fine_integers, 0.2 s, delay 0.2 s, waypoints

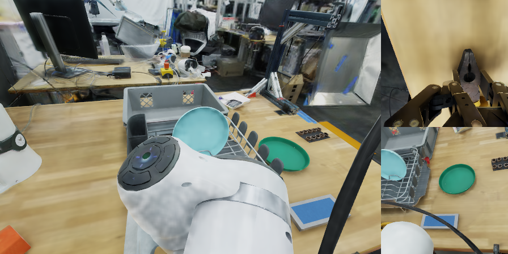R 274 461 16, 4 -25 -97, 100 -5 5, 31. Camera 125 539 480, 79 -20 -58, -21 -98 5
27366,46118,1610,21261,20082,-2134,3068

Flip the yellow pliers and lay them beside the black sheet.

25967,44374,8610,22432,21476,545,1
